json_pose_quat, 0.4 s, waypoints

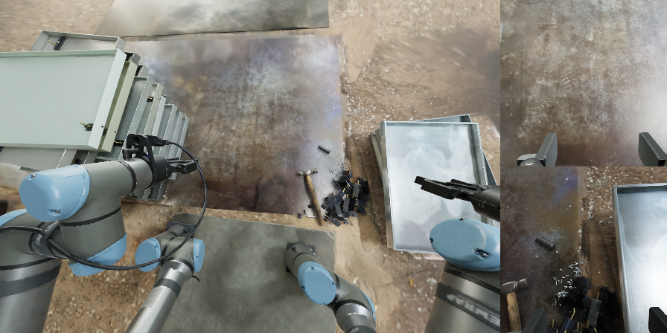R 392 -593 389, 48 -1 -88, 2 -100 2, 88. L 372 183 368, 43 -11 -90, -2 -99 11, 73. Camera 281 -87 836, 20 9 -98, 12 -99 -6
{"right": {"position": [0.392, -0.593, 0.389], "rotation": [0.006, 0.969, 0.010, 0.245], "gripper": 0.088}, "left": {"position": [0.372, 0.183, 0.368], "rotation": [0.055, 0.974, 0.003, 0.218], "gripper": 0.073}}

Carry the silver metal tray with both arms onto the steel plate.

{"right": {"position": [0.406, -0.744, 0.347], "rotation": [0.006, 0.969, 0.010, 0.247]}, "left": {"position": [0.374, 0.039, 0.313], "rotation": [0.091, 0.978, 0.012, 0.190], "gripper": 0.060}}
